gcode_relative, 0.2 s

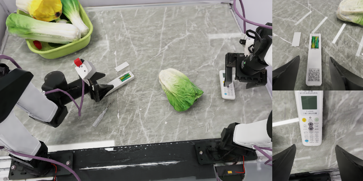R 231 -393 75, 31 -8 -95, -19 -98 2, 80. L 276 87 77, 52 -84 -12, -85 -53 1, 59. Camera -130 9 715, 48 -4 -87, -8 -100 0

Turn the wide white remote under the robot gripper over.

T1 G91 G1 X0.3 Y0.4 Z-2.4 A0.2 B0.0 C0.2 S80.4
T2 G91 G1 X-0.1 Y0.1 Z-0.4 A0.0 B0.0 C0.0 S59.9
